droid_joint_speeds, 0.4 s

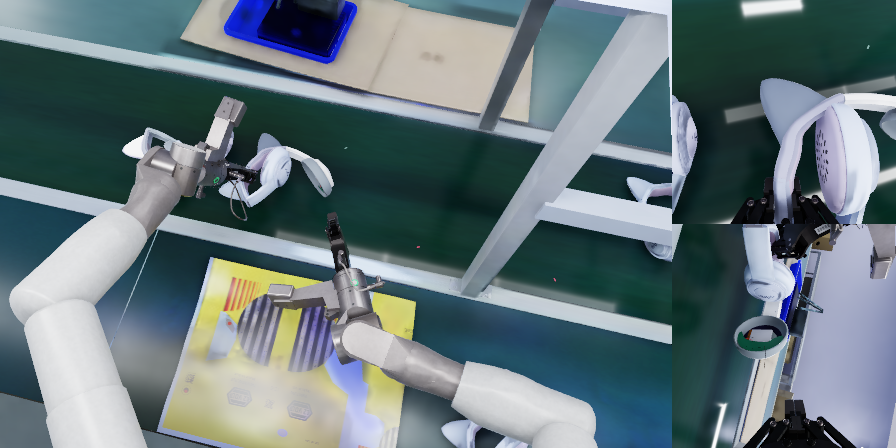R joints 53 12 -90 -88 -44 52 16, 530 132 165, 89 38 -25, 17 23 96, 0. L joints -84 42 114 -51 -102 33 -10, 644 350 61, 51 -22 -83, -21 -97 12, 14. Camera 105 25 1091, 41 10 -91, 23 -97 0

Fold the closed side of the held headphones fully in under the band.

[0.00, 0.00, 0.00, 0.00, 0.00, 0.00, 0.00, 1.00, -0.01, 0.00, 0.02, -0.02, -0.03, -0.03, 0.04, 1.00]
